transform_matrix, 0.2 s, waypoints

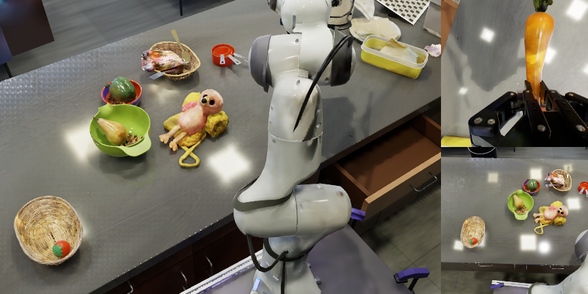R 495 -436 201, -6 0 -100, 86 51 -5, 18. Camera -443 454 1118, 58 -35 -73, -52 -85 0
matrix: -0.512 0.857 -0.056 0.495 0.858 0.513 0.002 -0.436 0.031 -0.047 -0.998 0.201; gripper: 0.018

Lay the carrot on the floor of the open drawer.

matrix: -0.336 0.940 -0.058 0.383 0.940 0.339 0.045 -0.535 0.062 -0.039 -0.997 0.200; gripper: 0.000
